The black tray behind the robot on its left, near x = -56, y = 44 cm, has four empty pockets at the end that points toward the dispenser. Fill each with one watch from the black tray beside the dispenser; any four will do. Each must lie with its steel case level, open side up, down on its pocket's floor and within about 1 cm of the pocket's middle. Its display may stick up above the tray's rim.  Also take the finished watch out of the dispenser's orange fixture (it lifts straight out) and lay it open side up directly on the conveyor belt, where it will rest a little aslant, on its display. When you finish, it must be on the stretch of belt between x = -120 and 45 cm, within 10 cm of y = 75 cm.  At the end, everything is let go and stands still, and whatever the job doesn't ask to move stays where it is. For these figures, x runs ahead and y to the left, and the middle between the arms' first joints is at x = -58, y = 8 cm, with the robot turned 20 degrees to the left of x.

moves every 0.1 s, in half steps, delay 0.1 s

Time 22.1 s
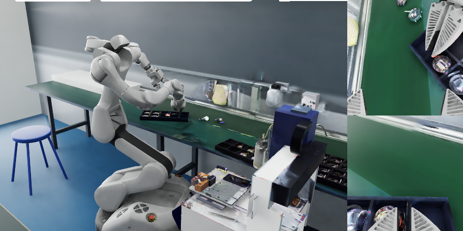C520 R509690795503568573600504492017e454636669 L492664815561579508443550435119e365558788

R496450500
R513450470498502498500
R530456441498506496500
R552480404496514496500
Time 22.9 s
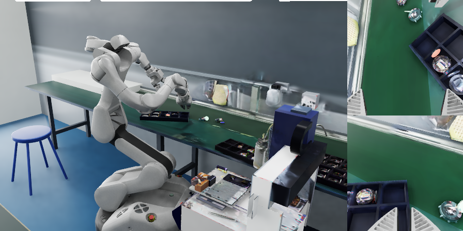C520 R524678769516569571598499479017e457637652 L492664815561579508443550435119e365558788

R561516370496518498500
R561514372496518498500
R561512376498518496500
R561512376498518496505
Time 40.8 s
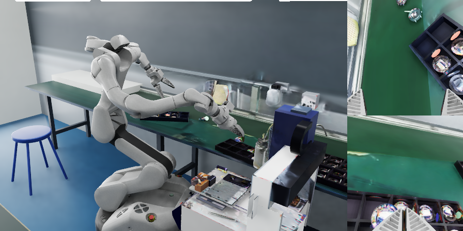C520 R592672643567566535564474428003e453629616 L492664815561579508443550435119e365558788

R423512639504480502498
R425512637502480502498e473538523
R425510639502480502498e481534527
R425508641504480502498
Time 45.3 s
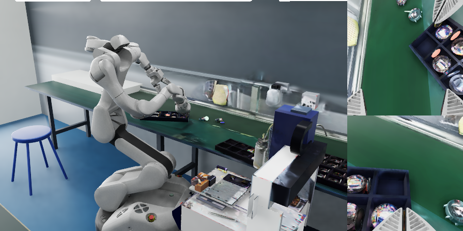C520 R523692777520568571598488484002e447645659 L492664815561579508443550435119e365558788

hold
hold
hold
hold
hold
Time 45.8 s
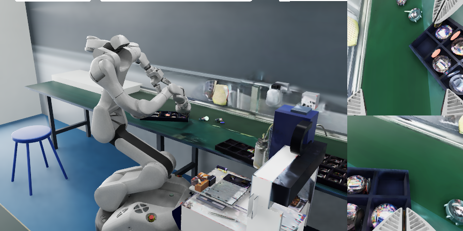C520 R523692777519568571598489484002e447644660 L492664815561579508443550435119e365558788

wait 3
R500500500500500500516
R500500500500500500516
R500500500500500500514
hold
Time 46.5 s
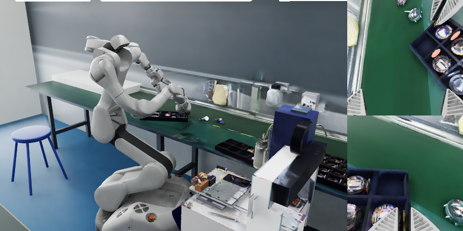C520 R523692777519568571598489484016e447644660 L492664815561579508443550435119e365558788

hold
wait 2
R500488500
R500476500
R500458502
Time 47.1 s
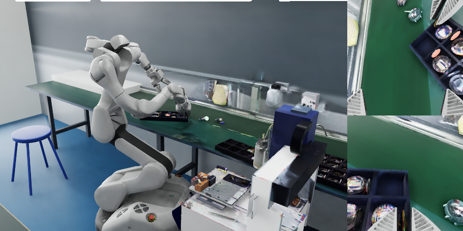C520 R524691776519568571598489484018e448644660 L492664815561579508443550435119e365558788

R498448502
R517448471500504498500
R534454439498508496500
R554478402496516496500
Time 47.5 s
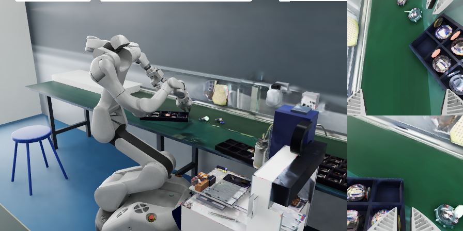C520 R526682773521568571598488482018e450642657 L492664815561579508443550435119e365558788

R562496382496522496500
R567510370496524496500
R565516368498522498500
R567516368498522498500
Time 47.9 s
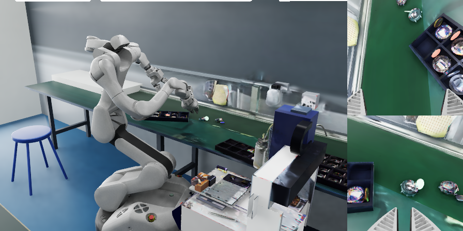C520 R539679750532568566594485469018e450643647 L492664815561579508443550435119e365558788

R565514372496522496500
R563514376496522496500
R565512374498522496500
R565512372498522496505
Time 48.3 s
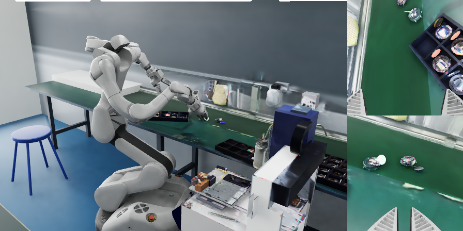C520 R553680724544568559587482455018e447644637 L492664815561579508443550435119e365558788

R565516372496522498505
R565518374496522498500
R567514372498522496500
R567510372498522496500
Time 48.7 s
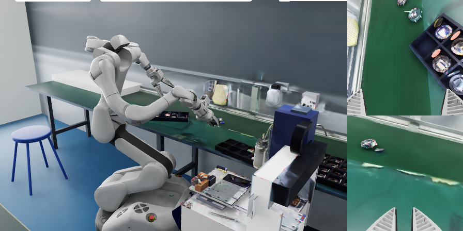C520 R567681698554567550579479442022e445643630 L492664815561579508443550435119e365558788

R565514372498522498500
R565512374498522496500
R571506373496522496500e512490498
R569508372496522496500e520486503
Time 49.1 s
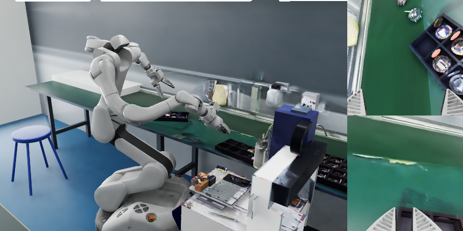C520 R581683672563567540568477431022e446641627 L492664815561579508443550435119e365558788

R569506376498522496500
R569506376496522496500
R571502379496520496500
R558500402496516496500
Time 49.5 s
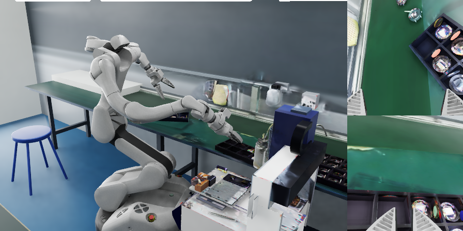C520 R594685647570566529556474421022e451637627 L492664815561579508443550435119e365558788

R545496424498514496500
R523496463498506496500
R510498488
hold
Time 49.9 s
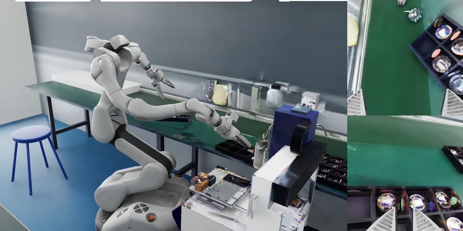C520 R601685634573564523550473418022e455633627 L492664815561579508443550435119e365558788

hold
hold
hold
hold
hold
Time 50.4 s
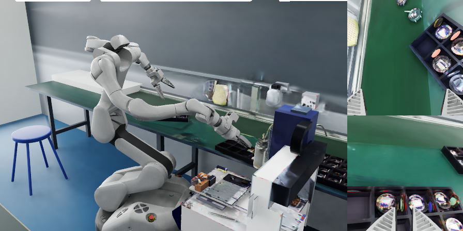C520 R602685634573564523550472418022e456633628 L492664815561579508443550435119e365558788

hold
R526512511500502500500
R551526524
R555528532500502500500
R549526528
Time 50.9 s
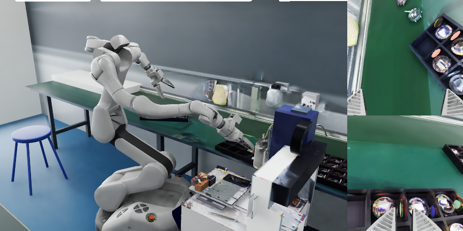C520 R607689636573565521549472417022e461630633 L492664815561579508443550435119e365558788

R527516519502500500492
R510504508502500500492
R502500502
R502500502
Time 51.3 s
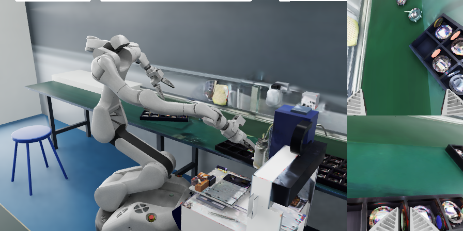C520 R612693639573565521549472417013e467624639 L492664815561579508443550435119e365558788

hold
hold
hold
hold
